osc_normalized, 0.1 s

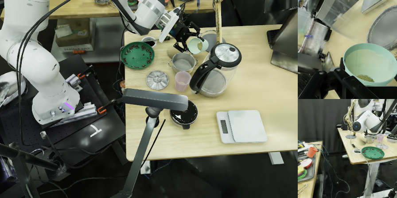R 666 -173 130, 36 -89 -29, -55 4 -83, 73. Camera 108 -578 836, 26 38 -89, 83 -55 1

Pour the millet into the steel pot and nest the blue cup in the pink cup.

[-0.009, -0.004, 0.000, 0.043, -0.100, -0.036, 0.27]
